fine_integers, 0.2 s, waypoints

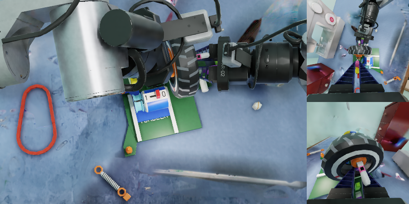R 459 -90 86, 8 97 -24, 99 -5 14, 19. L 416 -42 255, 33 -41 -85, -94 -25 -25, 13. Camera 155 -2 858, 27 -3 -96, -1 -100 3
45878,-9049,8606,-13707,-14603,-12354,1950,41619,-4245,25486,22577,-18508,8192,1288

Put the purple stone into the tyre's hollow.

45913,-9069,8589,-13708,-14608,-12334,3342,41623,-4230,25482,22589,-18503,8186,0
